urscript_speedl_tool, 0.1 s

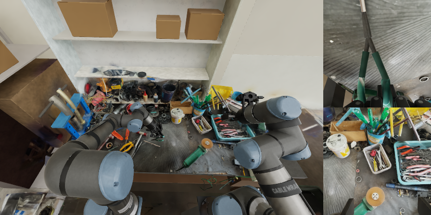R 383 548 416, 0 87 50, 100 1 -2, 87. L 13 837 476, 54 82 -19, 44 -8 90, 14. Camera 985, 1 74 67, 100 -2 0

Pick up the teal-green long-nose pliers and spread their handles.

speedl(in_tool([0.000, 0.000, 0.000, 0.00, 0.00, 0.00]), a=5) # right
rq_move(0) # right
speedl(in_tool([0.002, 0.002, 0.006, 0.00, 0.00, 0.00]), a=5) # left
rq_move(255) # left
